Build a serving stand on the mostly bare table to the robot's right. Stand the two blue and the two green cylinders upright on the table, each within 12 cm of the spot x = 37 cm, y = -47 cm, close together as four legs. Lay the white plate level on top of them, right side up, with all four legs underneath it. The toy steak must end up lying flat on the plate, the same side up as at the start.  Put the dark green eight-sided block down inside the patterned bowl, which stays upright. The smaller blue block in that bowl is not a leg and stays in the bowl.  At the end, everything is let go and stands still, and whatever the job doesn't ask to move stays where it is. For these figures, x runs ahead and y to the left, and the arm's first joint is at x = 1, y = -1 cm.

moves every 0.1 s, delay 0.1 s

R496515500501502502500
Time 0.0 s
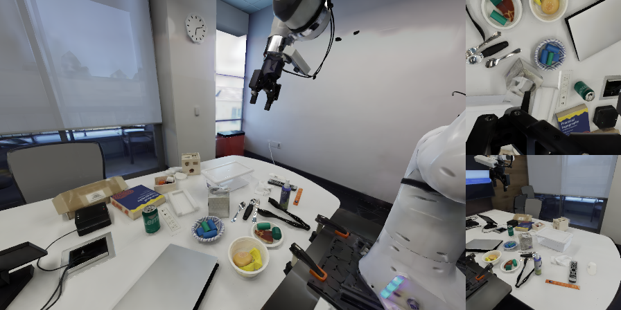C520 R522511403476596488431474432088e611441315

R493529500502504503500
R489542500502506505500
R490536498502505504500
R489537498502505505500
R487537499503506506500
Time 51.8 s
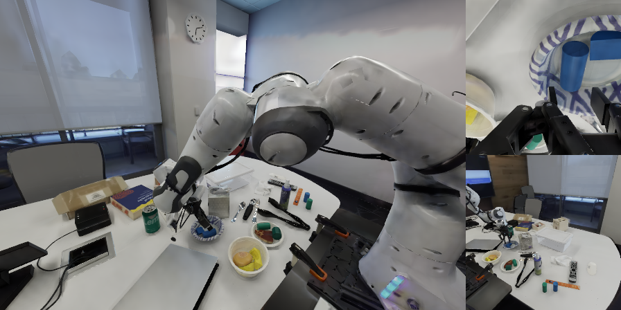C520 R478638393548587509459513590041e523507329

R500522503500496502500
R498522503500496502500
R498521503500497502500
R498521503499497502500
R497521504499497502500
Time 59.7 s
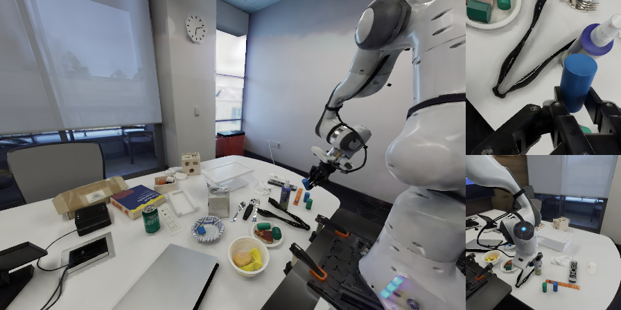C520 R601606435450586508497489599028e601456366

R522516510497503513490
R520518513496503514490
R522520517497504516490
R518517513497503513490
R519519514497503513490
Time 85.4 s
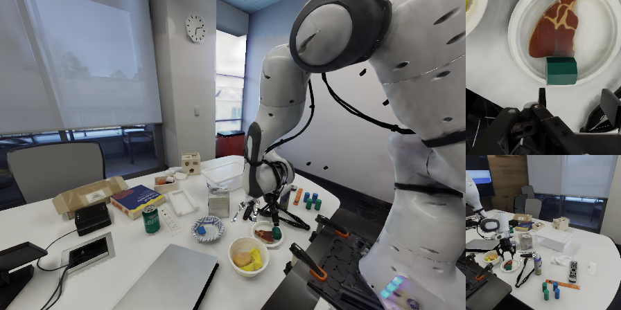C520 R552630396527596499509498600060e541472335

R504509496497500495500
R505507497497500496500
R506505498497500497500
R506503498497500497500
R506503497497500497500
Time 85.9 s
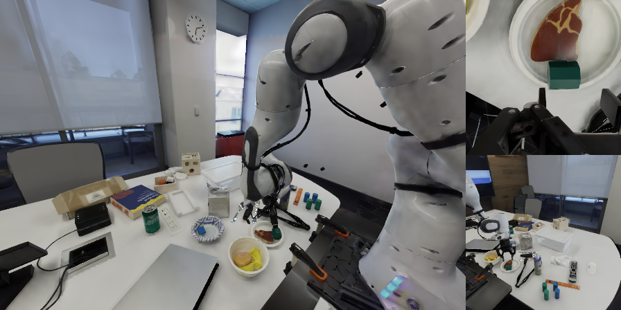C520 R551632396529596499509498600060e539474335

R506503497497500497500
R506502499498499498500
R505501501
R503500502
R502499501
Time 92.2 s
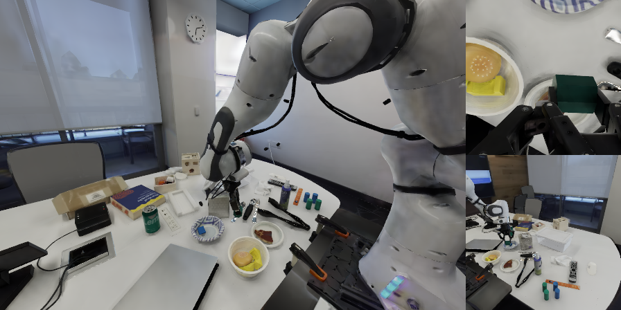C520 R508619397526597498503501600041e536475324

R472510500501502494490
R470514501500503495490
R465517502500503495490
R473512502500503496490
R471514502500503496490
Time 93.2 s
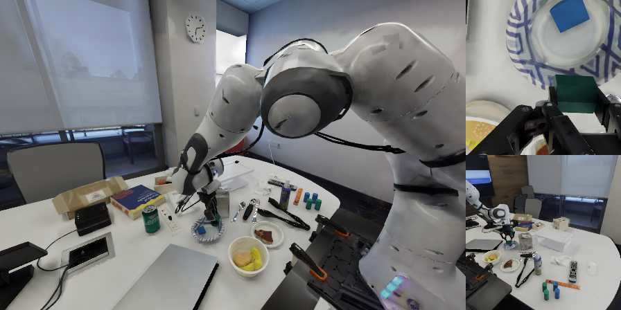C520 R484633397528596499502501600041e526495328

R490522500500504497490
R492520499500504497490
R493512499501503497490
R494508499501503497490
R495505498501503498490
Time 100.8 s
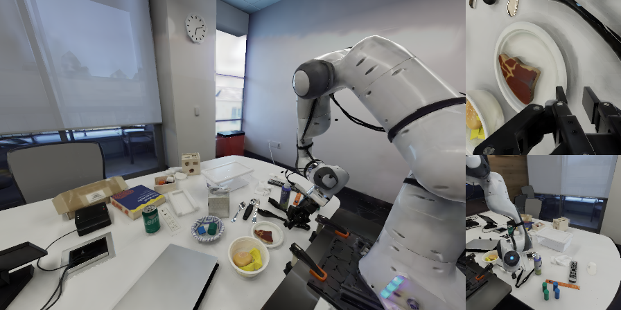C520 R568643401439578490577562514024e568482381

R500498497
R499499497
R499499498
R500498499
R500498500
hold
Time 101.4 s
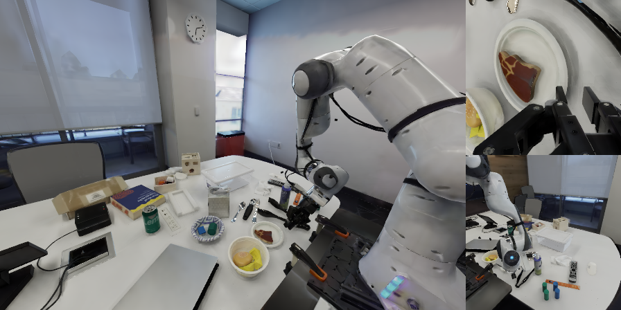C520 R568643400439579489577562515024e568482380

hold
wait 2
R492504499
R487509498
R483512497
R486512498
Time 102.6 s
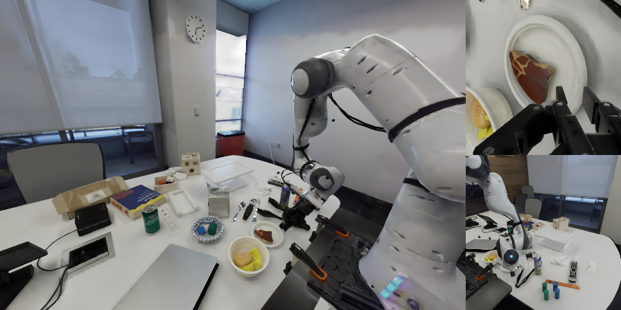C520 R561643398438577488576564514024e566482380

R496522503
R497522504501501497500
R497521504501501497500
R498519504501501497500
R499518504501501497500
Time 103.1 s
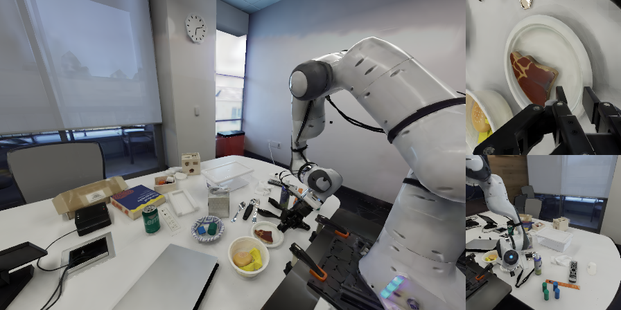C520 R559645398437577488576564514024e565484380

R500517504501501497500
R500517504501501497500
R500517504501501497500
R500517504501501497500
R500516503501500497476
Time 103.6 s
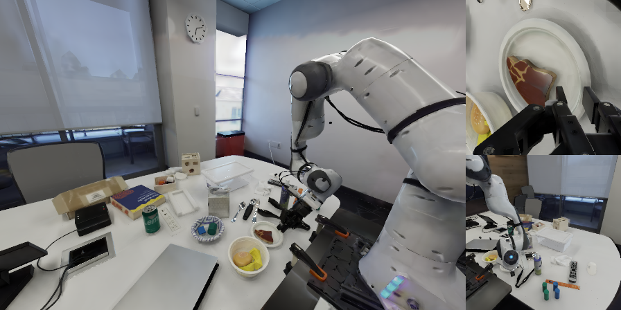C520 R559646398437577488576564513024e565484380

R501512502501500498476
R501507501501500499478
R502502501501500500488
R501498501
R501497501
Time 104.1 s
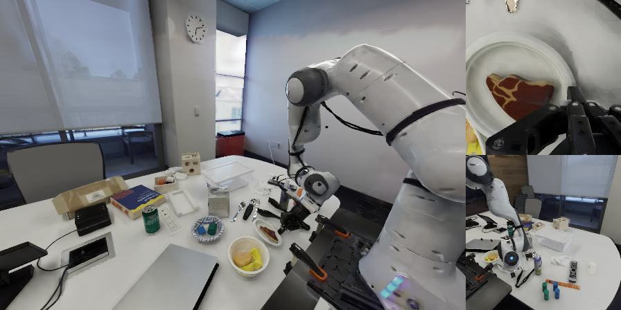C520 R559650398439579489578562513000e563488381

R501496501
R501496501
R501496501
R501496501
R501496501
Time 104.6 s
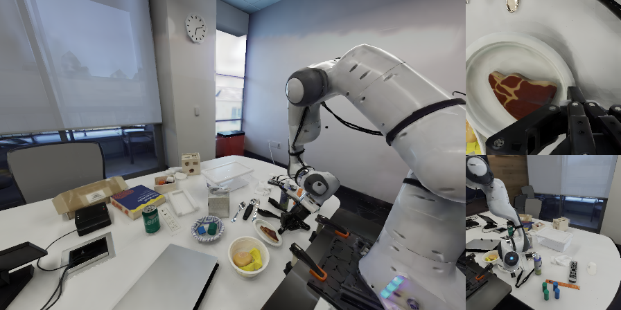C520 R559650399439579489577562514000e563488381

R501496500
R500496500
R500496500
R500497499
R500497499
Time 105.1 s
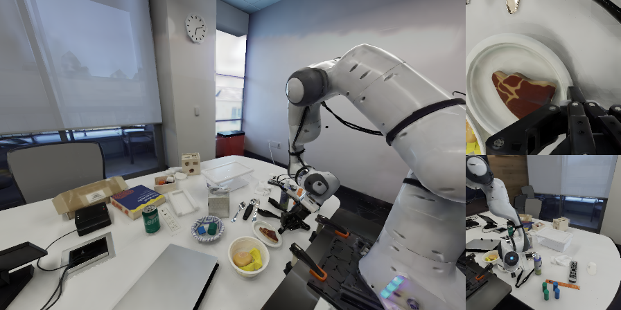C520 R559650399439579489577562514000e563488381

R500498499
hold
hold
hold
hold
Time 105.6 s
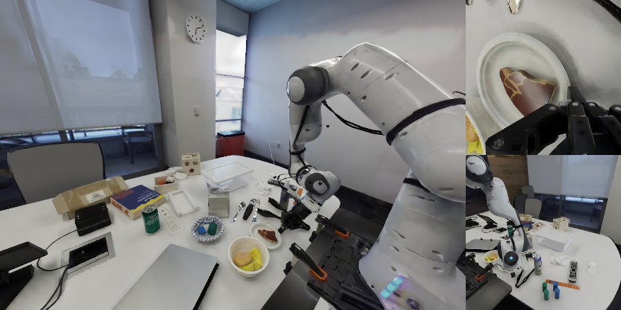C520 R559649399439579489577562514000e564487381

hold
hold
R499499499
R499498499
R500496500
R501494500
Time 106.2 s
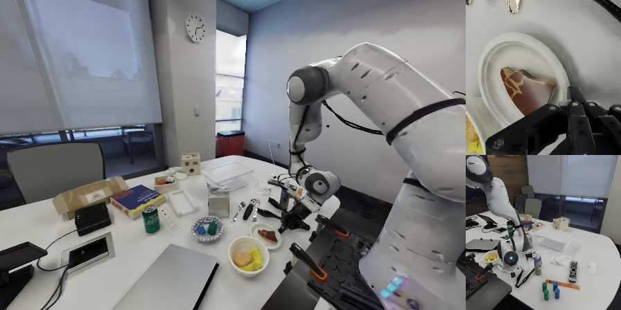C520 R559649399439578490577562514000e564487381

R504492497
R506492495
R508492494
R509493493
R509493493
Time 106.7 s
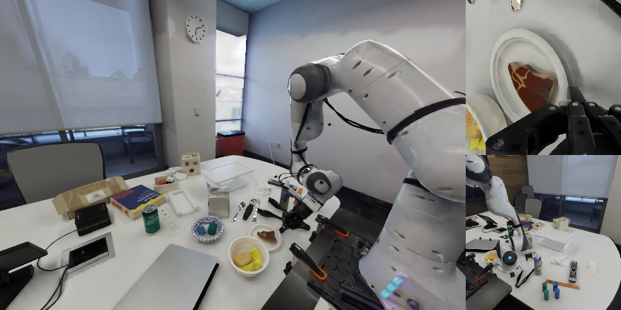C520 R560647398439578490577562513000e565485381

R509493493
R507493495
R505494497499498500526
R503495498499498500526
R502496499499498500524
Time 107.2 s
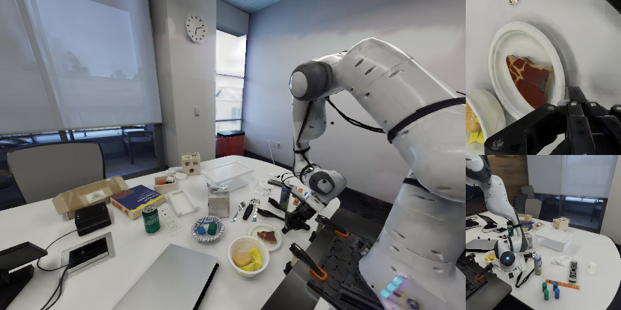C520 R563646396439579490578562513007e566484380

R502497498499498500514
R502497498499498500505
R502498499
R501498499
hold
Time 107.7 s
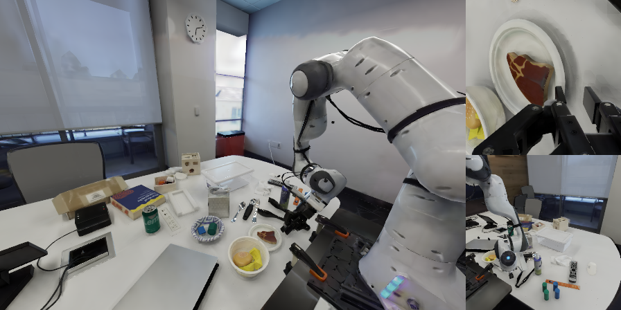C520 R563645396439579489577562515026e566483380

hold
hold
hold
hold
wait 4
R495506500
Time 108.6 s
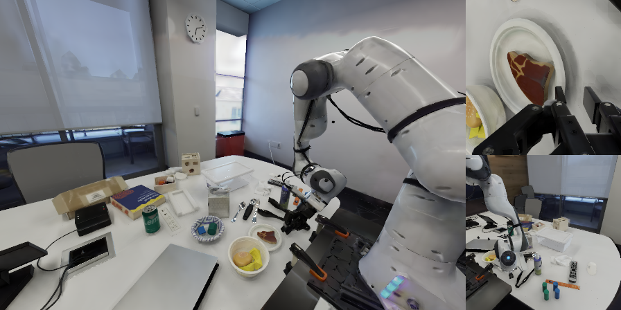C520 R563645396439579489577562514026e566483380

R491510499
R491512499
R488513499
R488514500
R488515502
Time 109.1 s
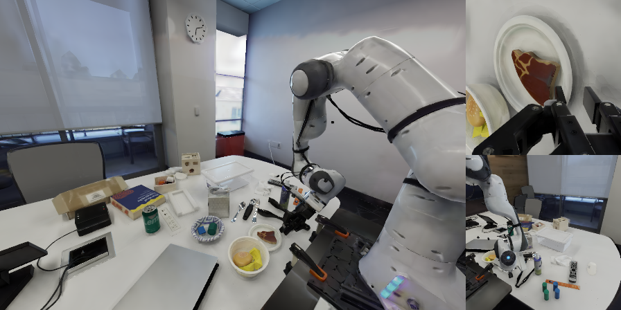C520 R561645394438578488576563514026e566483380

R492515503
R492515502
R492516502
R492516502501501497500
R493516502501501497500
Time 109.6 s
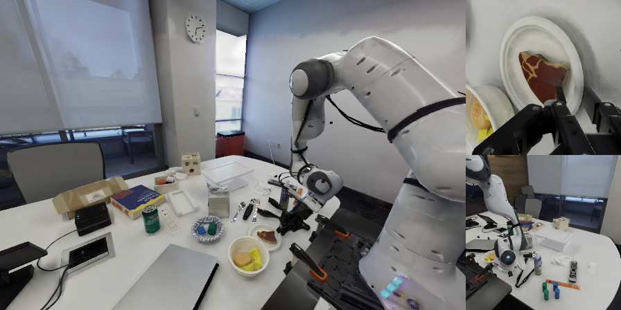C520 R558645394437577488575564514026e565483380

R495516502501501497500
R498516502501501497500
R499515502501501496500
R500515503501501496500
R500515503501501496500
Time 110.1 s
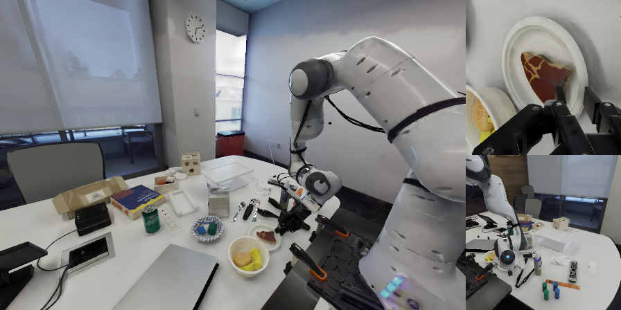C520 R556646394437577488575564514026e564484379

R500515502501500496500
R501514501501500497500
R501511501
R501507501
R502502501
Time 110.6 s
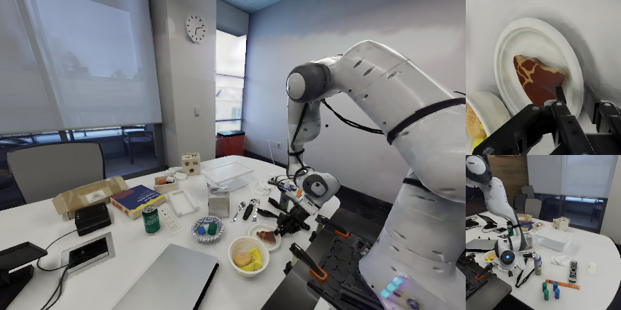C520 R556649394439578489577562513026e563486380

R502502501
R501502501
R501502500
R501502500501500499474
R501502500501500499474
R500502500500499500477
R500500499500499500487
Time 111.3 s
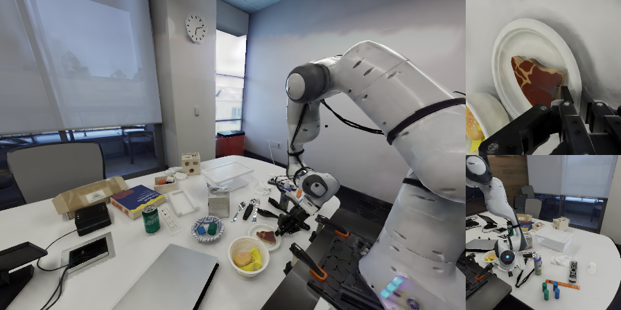C520 R556649394439579489578562513010e562486380

R500499500500499500495
R500498500500499500495
R500498500500499500495
hold
hold
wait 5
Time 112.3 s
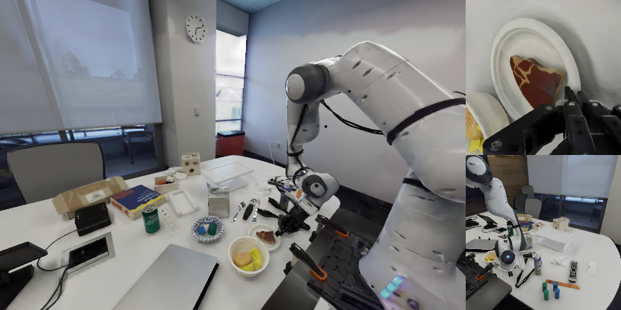C520 R555650394439579489578562514006e562486380

hold
hold
hold
hold
hold
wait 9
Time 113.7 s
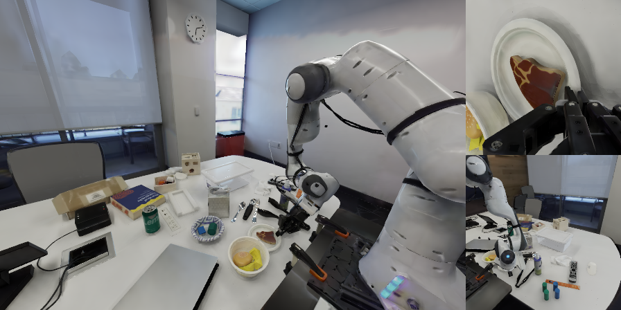C520 R556649394440579488578561514006e563485379

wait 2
R503495505
R507490510
R515482517
R520476523
R530465523500502502495
R536455521500503502495
R541447517500504503495
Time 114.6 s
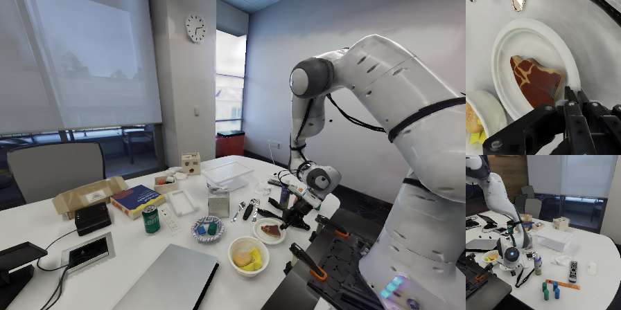C520 R563643400442580488579559516006e566481379

R541442514500504504495
R539440513500504505495
R538440512499504505495
R539443512499503505495
R540445513499503505495
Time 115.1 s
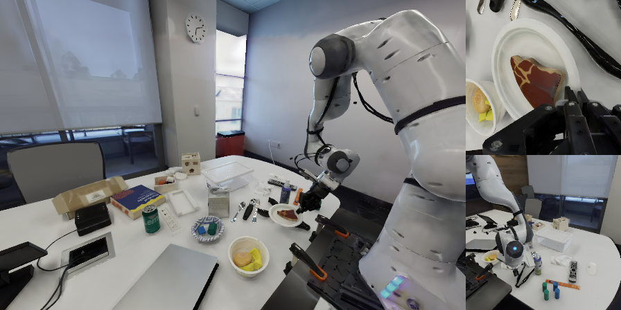C520 R582625406442581489580559514006e578468374

R543450515500503505495
R546453517500502505495
R544462517500502505495
R542470519499501504495
R538477519499501503495
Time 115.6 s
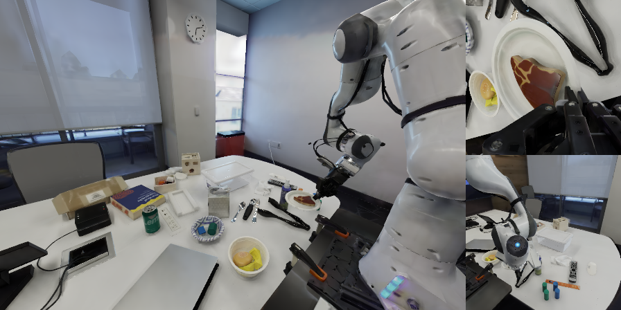C520 R600609411441580491579560514006e589459368

R537485522498500503495
R537490524498500503495
R538495525498500502495
R539503529497500502495
R538510532497500502495
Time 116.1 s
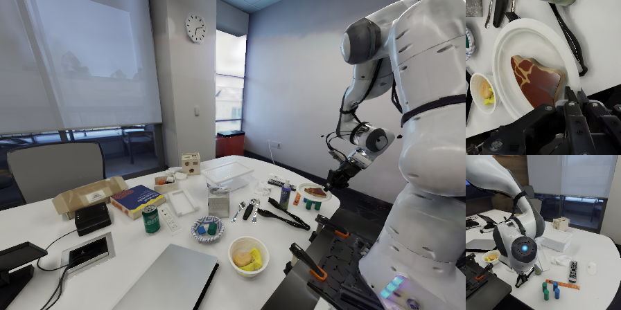C520 R615602418440579493578561513006e596459370

R535515534496499502495
R531521537496499502495
R527526540496500502495
R523528540496500502495
R519530543497501503495
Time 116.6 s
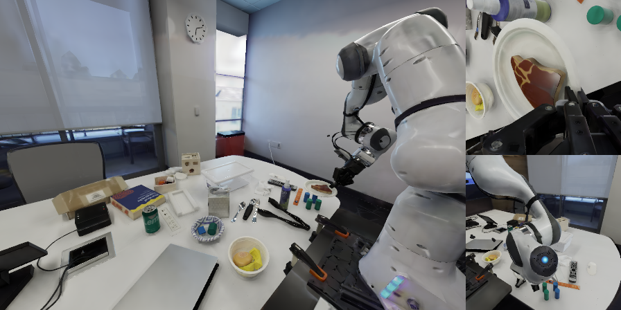C520 R627605429440580494579560512006e600468379

R517532546497502504495
R515532546498503504495
R514533546498503504495
R513533545498503504495
R511531542498502505495
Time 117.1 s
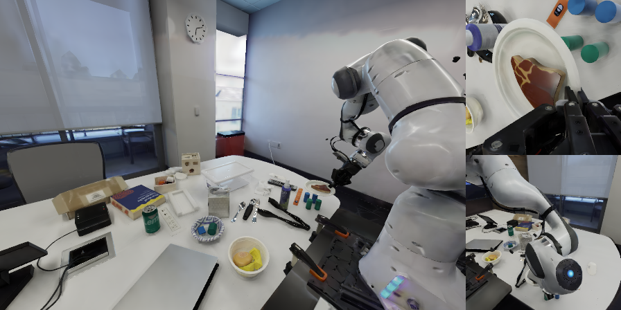C520 R635613443440580495580560509006e604480388

R507526534498502505495
R504527527498501505495
R500527521499501505495
R498527517499501505495
R496525515499501505495
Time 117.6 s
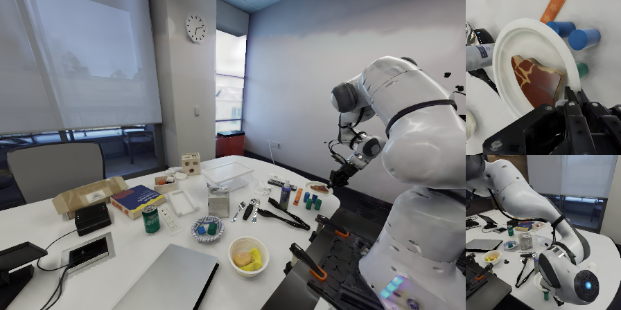C520 R639619452440580495580560507006e609490393

R496523513499501505495
R496520512499501505495
R496519511499501505495
R495518511499501505495
R495518511499501505495
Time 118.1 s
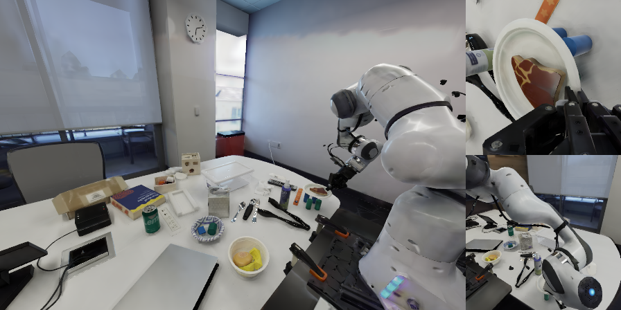C520 R641624454440580496580560506006e611495395

R494516510499500505495
R493514508499500505495
R493512506499500505495
R492510505499501505495
R492509505499501506495
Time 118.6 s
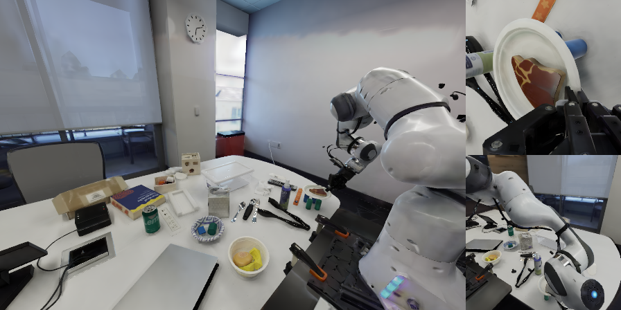C520 R641626455441580495580560506006e612497396

R492509505500501506495
R494509504500500504495
R497507503
R498504502
R499500502
